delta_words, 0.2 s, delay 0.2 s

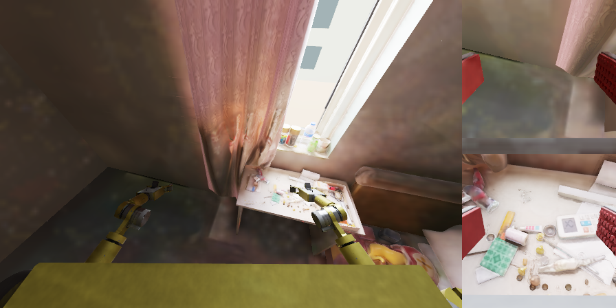R 421 784 512, 0 65 76, 100 2 -2, 83. L -406 785 519, 2 65 76, 100 -2 0, 83. Base. Camera 973, 1 70 71, 100 -1 0

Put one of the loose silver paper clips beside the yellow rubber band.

R right 0 tipaway 0 L right 0 tipaway 0 B518506508
